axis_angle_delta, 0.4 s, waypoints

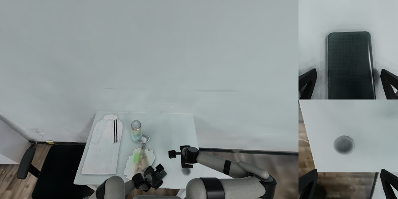R 293 -211 164, 0 -1 -100, 100 -10 0, 89. L 249 -30 16, 32 -47 -82, -83 -56 0, 89. Camera -60 14 1180, 66 -2 -75, -6 -100 -3

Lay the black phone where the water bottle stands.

right position: 0.2 -0.1 0.0
left position: 0.0 0.0 0.0; rotation: -0.19 0.06 -0.98 0.4; gripper: 4.8
